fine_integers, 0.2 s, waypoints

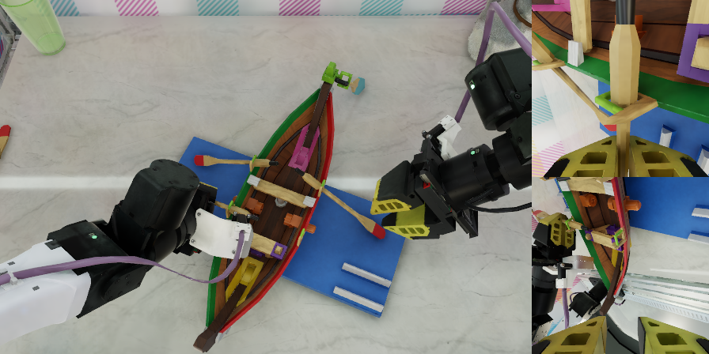R 226 -125 206, -8 70 -71, -45 -66 -60, 19. L 295 109 96, 65 -29 -70, -66 25 -71, 5. Camera 12 2 714, 46 3 -89, 1 -100 -2
22637,-12464,20595,-23195,5195,3218,1931,29523,10851,9580,-14453,21336,-9111,524

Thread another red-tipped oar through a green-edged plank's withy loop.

22646,-12485,20573,-23195,5195,3218,2000,29213,10263,9562,-14477,21334,-9092,0
